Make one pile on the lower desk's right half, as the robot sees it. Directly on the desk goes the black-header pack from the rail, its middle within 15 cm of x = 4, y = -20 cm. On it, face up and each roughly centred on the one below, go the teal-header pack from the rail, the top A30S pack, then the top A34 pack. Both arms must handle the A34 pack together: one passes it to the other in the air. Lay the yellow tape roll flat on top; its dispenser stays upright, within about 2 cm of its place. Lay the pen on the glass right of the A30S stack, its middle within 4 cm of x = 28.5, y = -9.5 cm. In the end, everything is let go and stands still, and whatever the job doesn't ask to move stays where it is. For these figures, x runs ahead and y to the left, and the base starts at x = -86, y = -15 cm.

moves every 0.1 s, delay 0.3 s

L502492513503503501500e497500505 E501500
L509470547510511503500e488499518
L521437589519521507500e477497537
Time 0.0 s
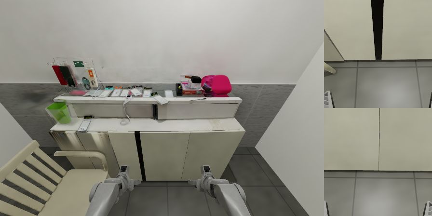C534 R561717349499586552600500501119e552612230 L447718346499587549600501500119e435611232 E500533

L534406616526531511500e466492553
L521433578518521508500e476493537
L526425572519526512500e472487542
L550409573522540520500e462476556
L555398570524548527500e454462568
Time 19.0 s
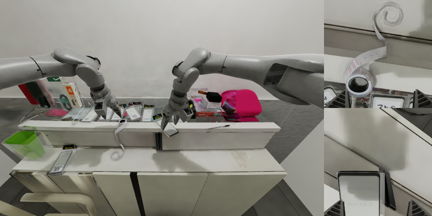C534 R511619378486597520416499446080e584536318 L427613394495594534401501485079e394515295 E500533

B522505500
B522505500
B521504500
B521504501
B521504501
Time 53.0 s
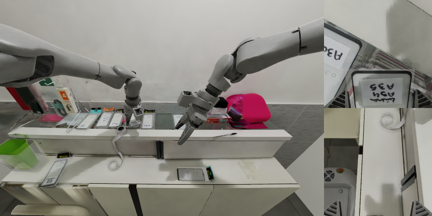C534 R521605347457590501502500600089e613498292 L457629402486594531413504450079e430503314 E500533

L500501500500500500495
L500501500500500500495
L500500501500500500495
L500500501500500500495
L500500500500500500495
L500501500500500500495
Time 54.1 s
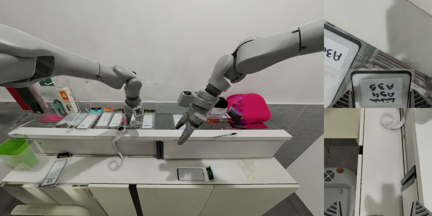C534 R521605347457590501502500600089e613498292 L457629402486594532413503451070e430503314 E500533

hold
L499489501e499495498
L499469501e496484493
L500463500e495481492
L501476501e497488495
L501493499
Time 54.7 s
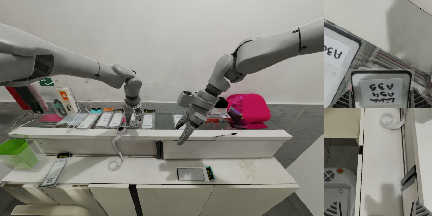C534 R521605347457590501502500600089e613498292 L456625402486594531413503451070e430502313 E500533

L501500498
hold
hold
hold
hold
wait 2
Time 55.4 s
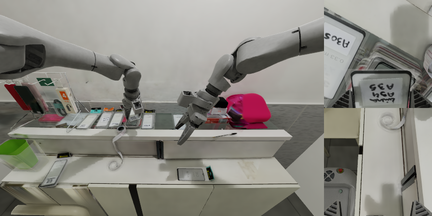C534 R521605347457590501502500600089e613498292 L456619402486594532413503451070e429498311 E500533

L500499502501502501500e499499500
L502496507504508502500e498495497
L505493513508517504500e496490494
L511491512510525505500e494485491
L519491505509530505500e492482488
L526493492507534505500e491480486
L530499476505537504500e490479484
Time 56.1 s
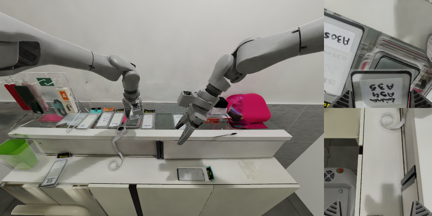C534 R521605347457590501502500600089e613498292 L459617406489590543404503471070e427494309 E500533

L530505459501538504500e489479482
L527508446498536503500e490481482
L521511439495532503500e490483483
L515511440494526502500e492486485
L509509450495520502500e494490488
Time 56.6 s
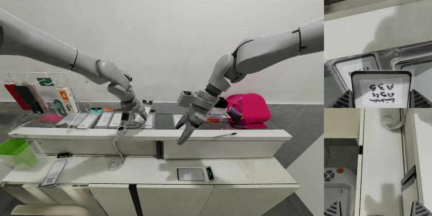C534 R521605347457590501502500600089e613498292 L472619391513587547406496533070e423486302 E500533

L505505468497512501500e496493492
L502502487499505500500e498497497
L500500497
hold
hold
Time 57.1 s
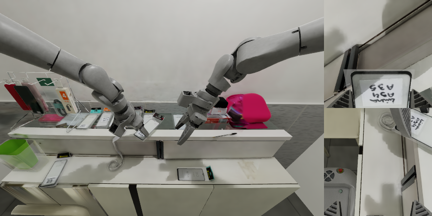C534 R521605347457590501502500600089e613498292 L476623370523591536419497559070e420481297 E500533

hold
L504501501500503500500e502500502
L513498503502508499500e505499503
L524497503503515499500e509498504
L533496499503522498500e512498505
L537496492502527499500e515497506
